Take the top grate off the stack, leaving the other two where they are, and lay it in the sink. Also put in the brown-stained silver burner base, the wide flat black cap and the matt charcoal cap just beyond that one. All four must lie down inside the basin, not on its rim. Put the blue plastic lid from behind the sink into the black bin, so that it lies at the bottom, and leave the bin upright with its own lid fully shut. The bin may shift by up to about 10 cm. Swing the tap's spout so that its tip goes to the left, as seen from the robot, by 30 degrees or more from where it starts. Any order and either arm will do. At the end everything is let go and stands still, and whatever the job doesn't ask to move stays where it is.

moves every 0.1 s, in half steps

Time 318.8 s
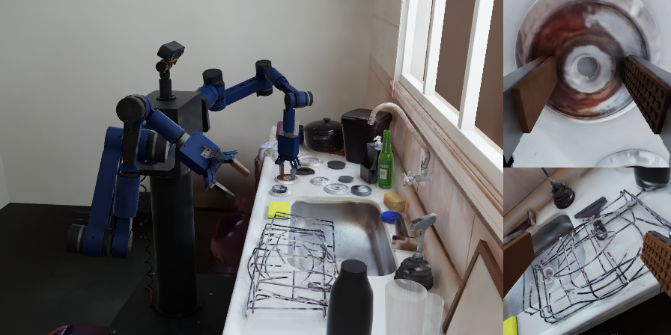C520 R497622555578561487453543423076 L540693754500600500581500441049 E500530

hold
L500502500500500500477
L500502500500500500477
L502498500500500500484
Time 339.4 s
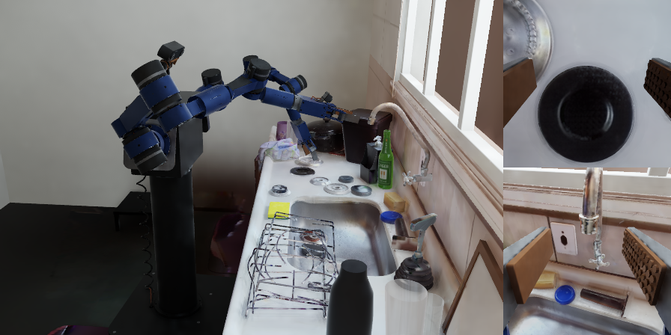C520 R582594628595527515516500401053 L569680781539591512532499405074 E500530

R525498516500500498500
R513498506
hold
hold
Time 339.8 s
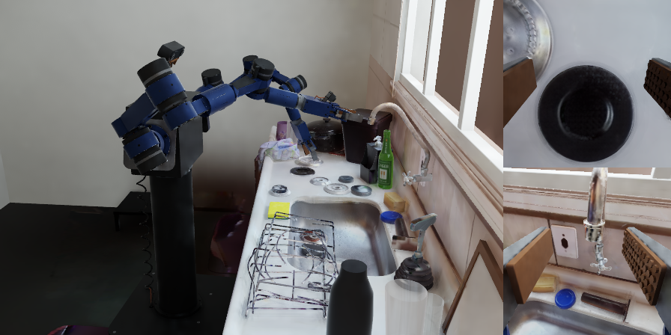C520 R584593630595526515516500401053 L569680781539591512532499405074 E500530

hold
L505508503500500500470
L509516504500500502470
L514530510500498502478
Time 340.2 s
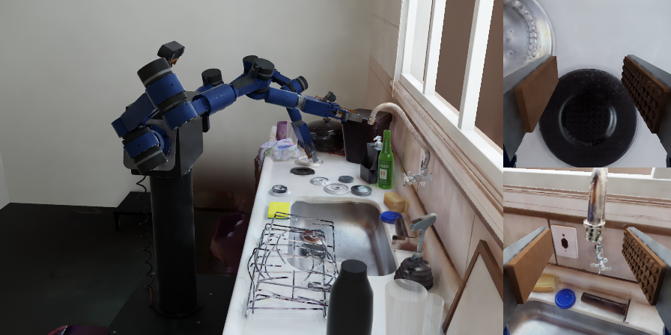C520 R584593630595526515516500401053 L571682782538592512532499405044 E500530

L521540513
L516542509
L512542508
L507532505
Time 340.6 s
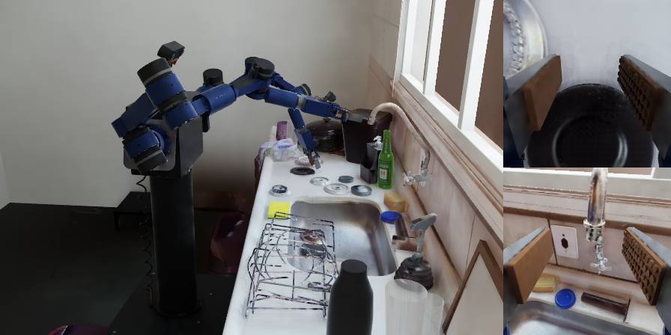C520 R584593630595526515516500401053 L574690783538592512533499405042 E500530

L503522504
L500510500
hold
hold
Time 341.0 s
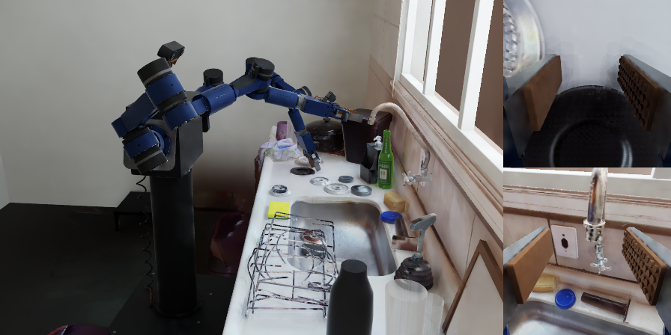C520 R584593630595526515516500401053 L574692784538592512533499405042 E500530

hold
L500504500
L500504500
L500504500
L500504500
L498506500
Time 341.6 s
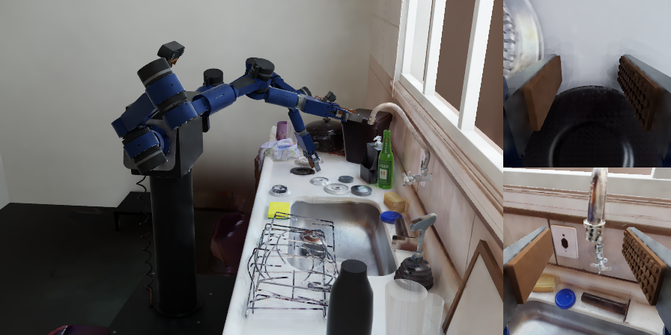C520 R584593630595526515516500401053 L574693784538592512533499405042 E500530

L500504500
L500500500
L500500500
L502498500
L500496500
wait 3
R507504503 L496500499500498500500
R515506503 L492500499500496500500
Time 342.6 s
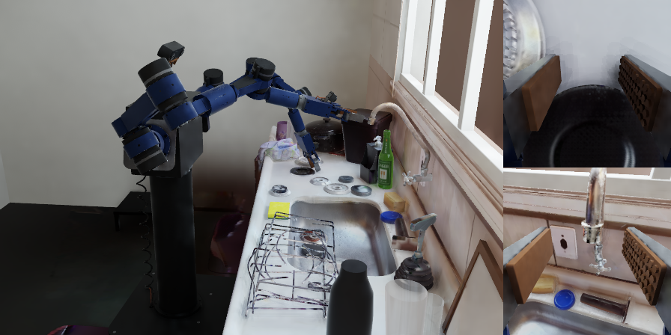C520 R586593629595526515515500401053 L574693784538592513534499406043 E500530

R530510507 L482500501502484500500
R542512509 L474500503502474500500
R548516520 L465500500500464500500
R548518528500502500500 L460500503500454500500
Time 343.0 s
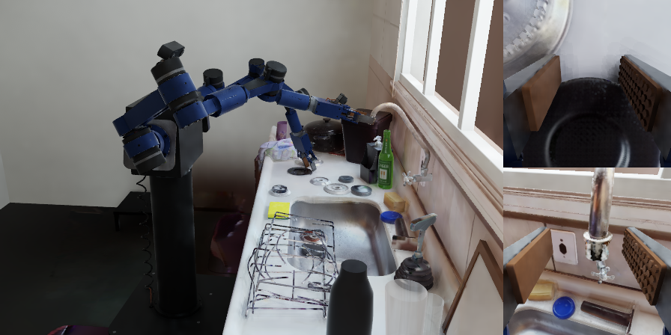C520 R595596632595526515515500401053 L567693785534591523556500417043 E500530

R535514538500506500500 L462500501500452500500
R523508547500506500500 L462500501500452500500
R516504556500506500500 L460500493500450500500
R512502557500510500500 L459502487500450500500
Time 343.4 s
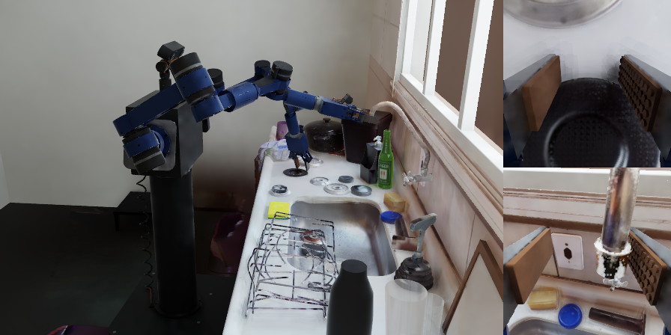C520 R600597641596526509509501400054 L559693785523591534584499445043 E500530

R513502559498510500500 L462502479500452500500
R515502560498510500500 L460502473500452500500
R519502560500510500500 L463500462500456500500
R523502557500510500500 L468500457500462500500
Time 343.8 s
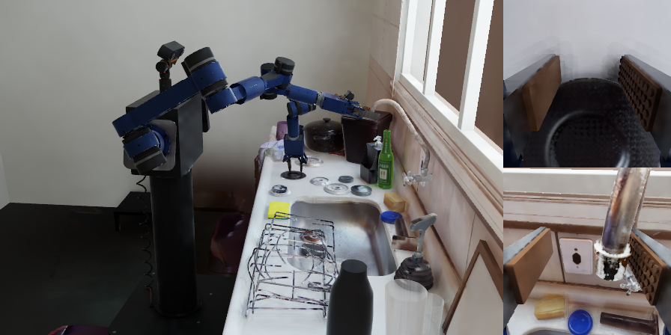C520 R604597653596526500500500400054 L550693779509591540598499479043 E500530

R526502554500510500500 L475502450500468502500
R527504550500510500500 L480502447500474500500
R518502541500510500500 L482500446500478500500
R508496531500508500500 L484500448500478500500
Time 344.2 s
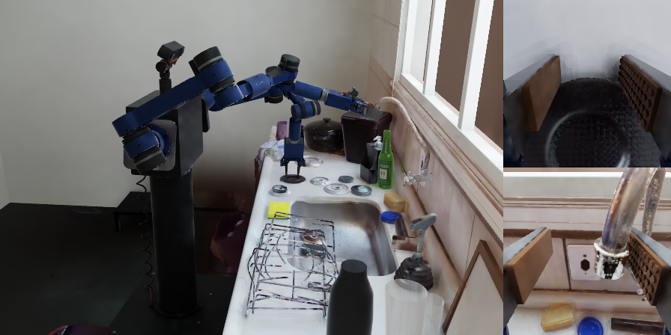C520 R609597661596526492492500400054 L546693768501591541600499500043 E500530

R479492520 L485502450500472500500
R459488510500504500500 L485502452500466500500
R448484503 L485502452500458500500
R442482503 L485500450500454500500
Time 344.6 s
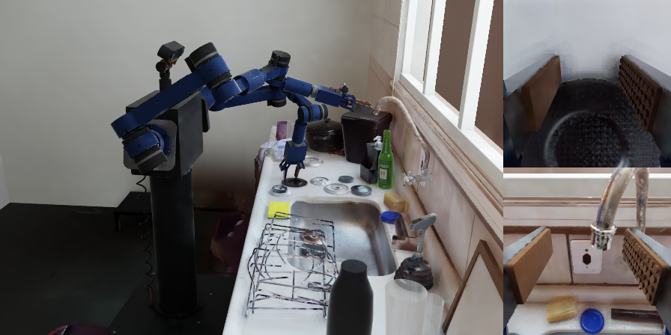C520 R600595663596526490490500401054 L542693757489591539596499529043 E500530

R457486500 L495500448500460500500
R472490501 L502502447500466502500
R486496501 L513502451500484500500
L522500453500502500500
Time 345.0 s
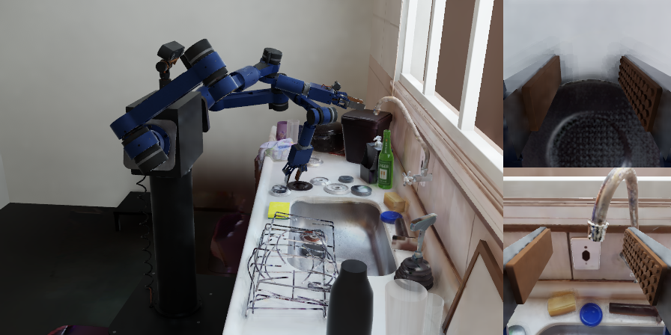C520 R595593664596526490490500401054 L544693746481591537589499546043 E500530

L531500456500520500500
L537502457500534500500
L533502457500534500500
L531500456500534500500
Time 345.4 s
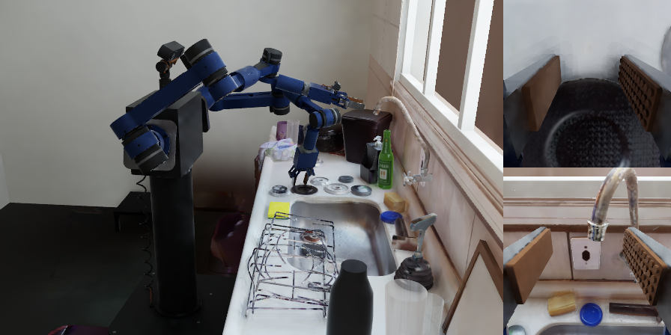C520 R595593663596526490490500401054 L552693738490591540597500524043 E500530

L523500461500528500500
L516500467500520498500
L509500480500512500500
L504502489500506500500
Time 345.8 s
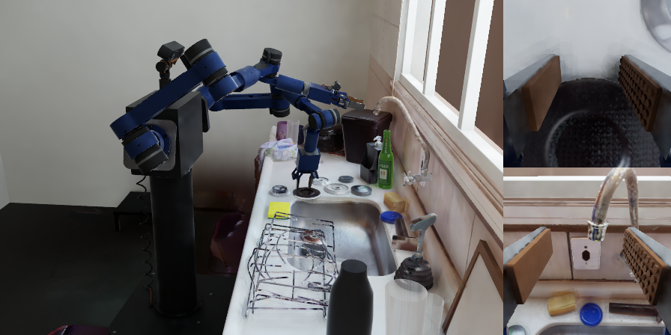C520 R595593663596526490490500401054 L555693732496591541599500511043 E500530

L503502493
hold
hold
hold
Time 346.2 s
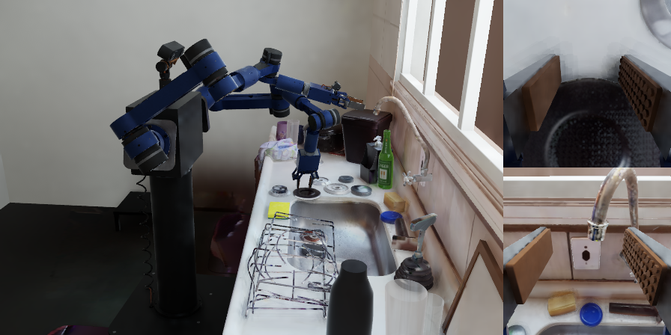C520 R595593663596526490490500401054 L555693731496591541599500511043 E500530

R494508499505494503487 L500492502500502500532
R486516499511488506487 L501482504500500500532
R470532491525480514491 L505460515502504500522
R457546488536470520500 L511442524504510499506
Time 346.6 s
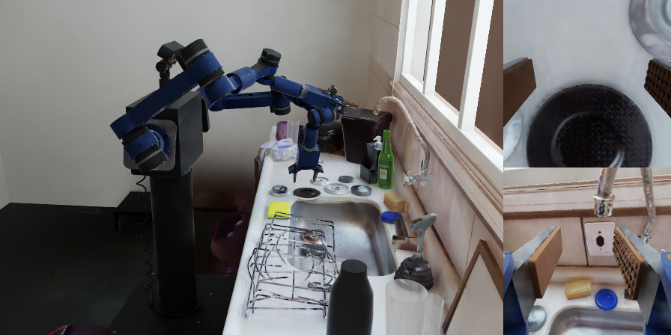C520 R591597664595532503499510400040 L555689733497591542600499508074 E500530

R450560481543466525500 L521424539508520497500
R444574482547464532500 L530410553511530496500
R445588486544468539500 L538400566513538494500
R448596493540472543500 L544396571515544493500
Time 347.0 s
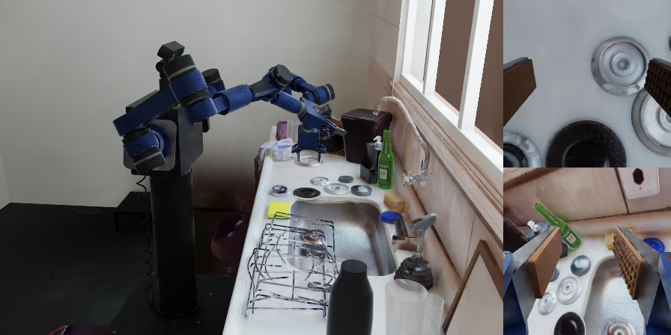C520 R577615664576548545520548415040 L562667745512586549598497481074 E500530

R448606505537476548500 L546392575517546493500
R453612511534480551500 L546392575517546493500
R452616517530480551500 L546396575517544493500
R452618517530480551500 L549398576517544491500
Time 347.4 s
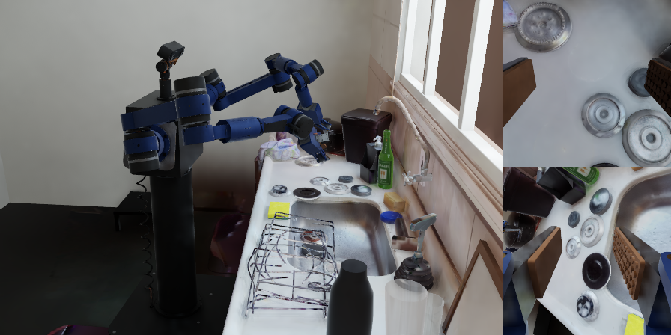C520 R565638668546556569512573432040 L572645761534578552585498447074 E500530

R458612526526484544500 L555410579510540488500
R462610538521488539500 L560420584504534487500
R467610553516490530500 L570432593499530484500
R473604562510494521500 L574446594494526481500
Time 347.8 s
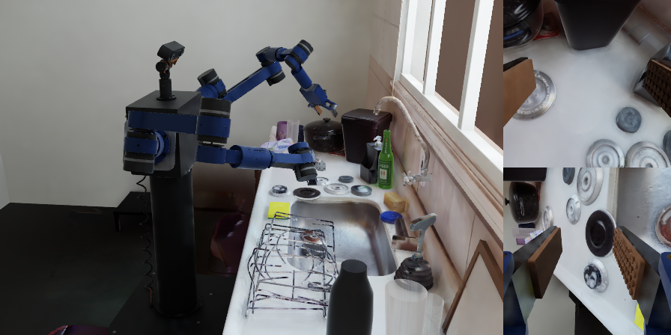C520 R558659675526555580499583444040 L585630776553573544568494427074 E500530

R474604570507496515500 L579448599492524479500
R477600573505496513500 L578452601490524479500
R480590567504496511500 L578454603490524479500
R486574556503498507500 L579454605488522482500
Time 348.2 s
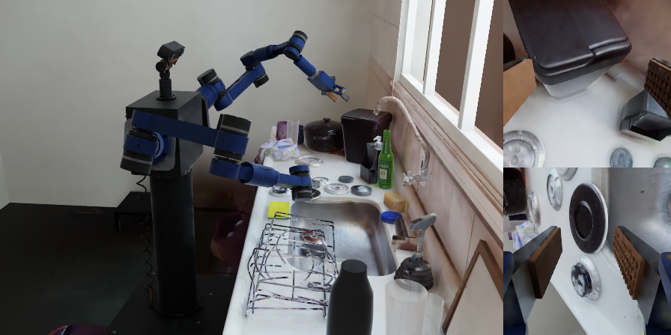C520 R554681691518553583492585447040 L605617798573564523546478414074 E500530

R485552541501498508500 L568460595489518484500
R491532526 L557466579491516485500
R496516513 L539478558494510491500
R498504502 L523488538497504494500
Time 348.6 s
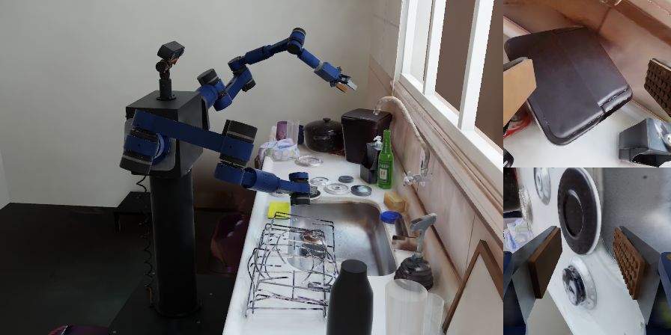C520 R552687696516553583490585448040 L616610813581557512535470411074 E500530

L511496516
L501500506
hold
hold
R501506506
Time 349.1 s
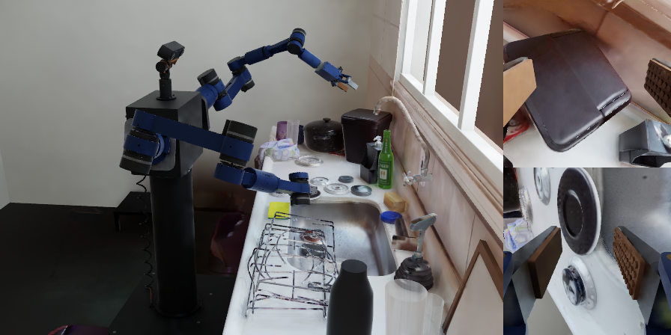C520 R552687696516553583490585448040 L617610814581557511533470411074 E500530

R504510513
R507520527
R511526537
R510528541
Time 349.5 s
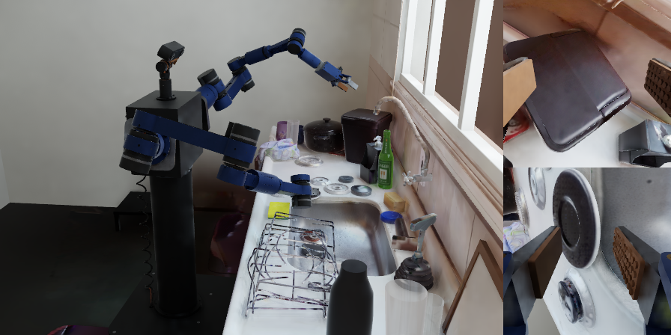C520 R554690701516553583490585448040 L617610814581557511533470411074 E500530

R508528543
R504522532
R504514522
R502506510
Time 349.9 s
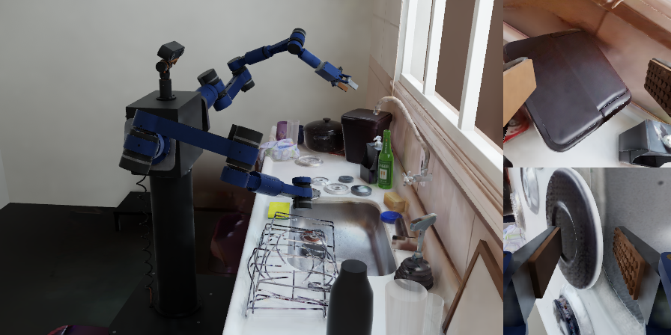C520 R557695707516553583490585448040 L617610814581557511533470411074 E500530

R499502504
hold
hold
hold
R500496500502500500460
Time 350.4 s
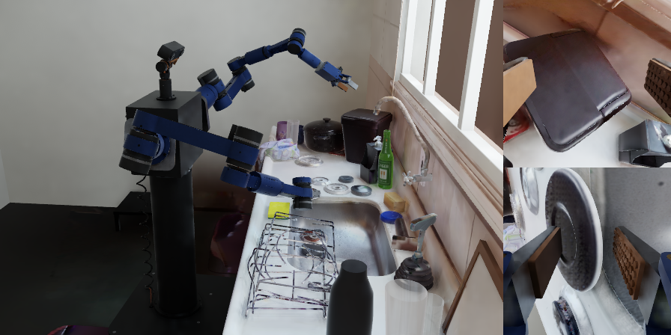C520 R557695707516553583490585448034 L617610814581557511533470411074 E500530

R500494500502500500460
R500486500500500500472
R500480500500500500481
R500474498500500500482
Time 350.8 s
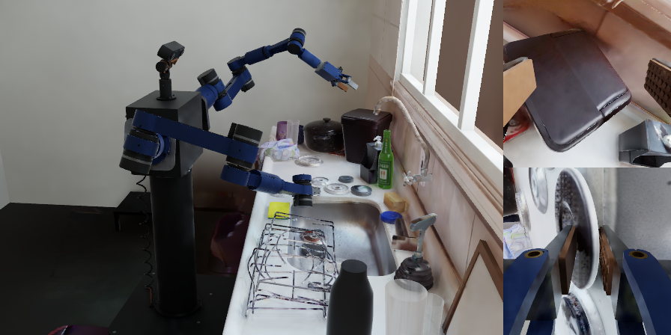C520 R556691708516553583490585448016 L617610814581557511533470411074 E500530

R500470498500500500483
R505472493498500500485
R509472484498500500487
R522474463498502498489
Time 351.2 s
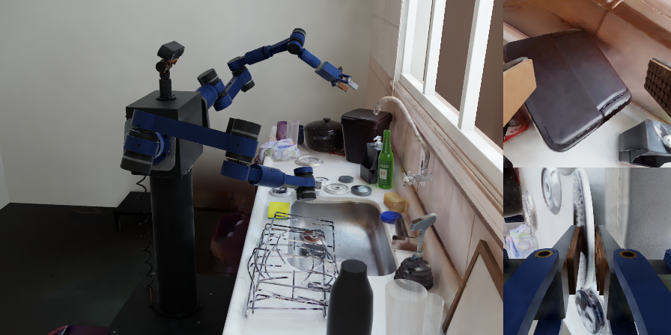C520 R558685705516553583490585448009 L617610814581557511533470411074 E500530

R531480448496504501490
R542484429494504501492
R550488416492504501493
R556504415490504502493
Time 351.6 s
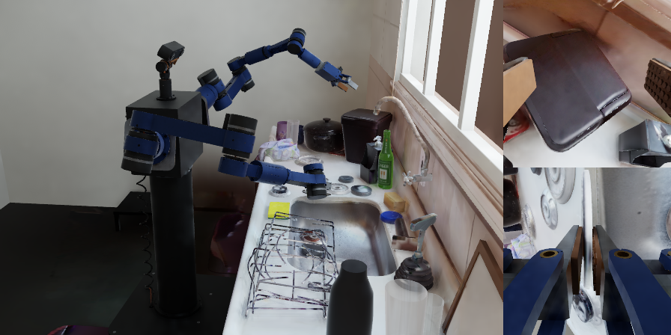C520 R566683690517558580487582444006 L617610814581557511533470411074 E500530

R556518419488506502494
R554534431486506503495
R557548435484506503495
R549558446487504504495
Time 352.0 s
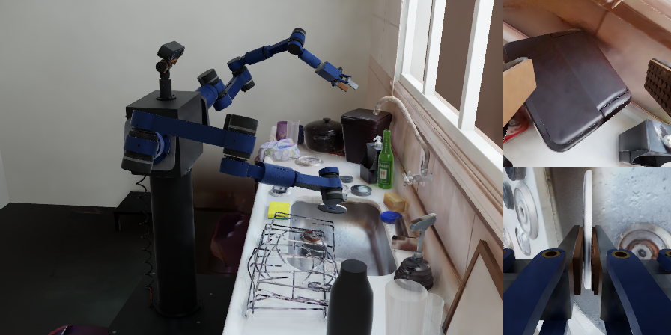C520 R578691674519566572483575436005 L617610814581557511533470411074 E500530

R543560456489504504495
R531564468492504501495
R522566478494502501495
R510558490
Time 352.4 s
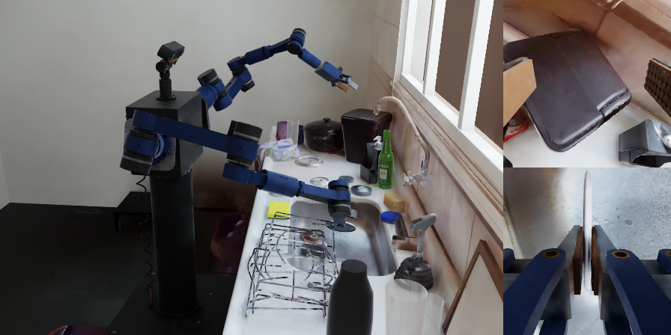C520 R585704667519571568480571432005 L617610814581557511533470411074 E500530

R506552497
R502536500
R500522502
R498512500
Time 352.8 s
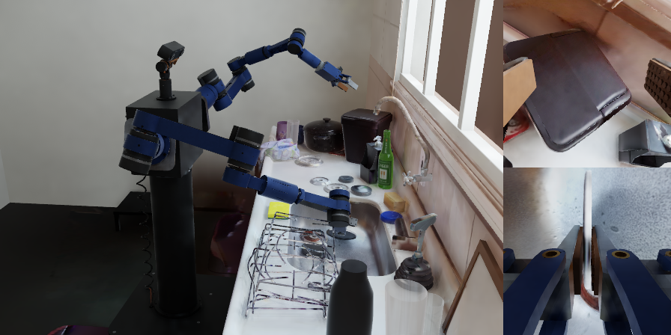C520 R585711667519571568480570432005 L617610814581557511533470411074 E500530

R498504500
hold
hold
R500500500500500500540 L511510496499500504460
R500500500500500500540 L522520488499500508460
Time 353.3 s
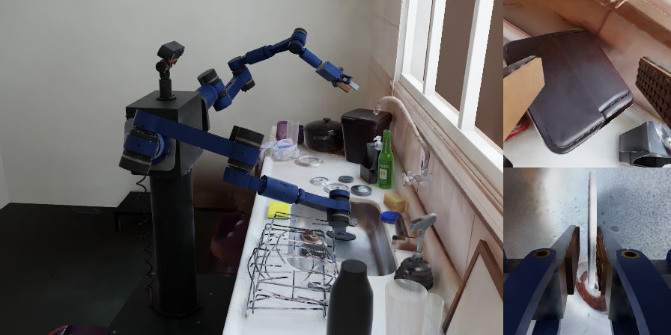C520 R585711667519571568480570432021 L618611815580559511535470411055 E500530

R500500500500500500540 L542538474499500518460
R500502498500500500528 L559552465497502527460
R497506492496500501514 L566558460497502527472
R496508487492500501506 L570564459497500529487
